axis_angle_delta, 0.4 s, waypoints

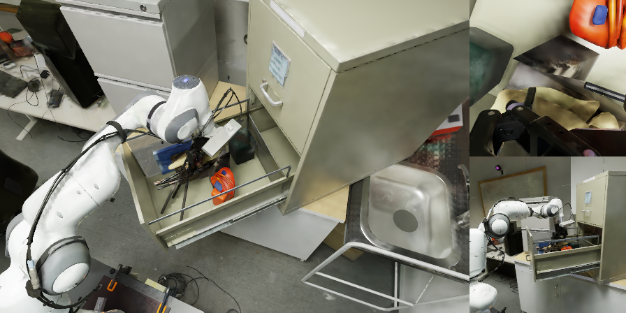R 626 -153 292, 3 -9 -100, -95 30 -5, 90. Camera 168 -448 1099, 51 22 -83, 39 -92 -1

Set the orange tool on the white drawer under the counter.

position: -1.1 -2.7 1.0; rotation: -0.02 0.07 -1.00 12.5
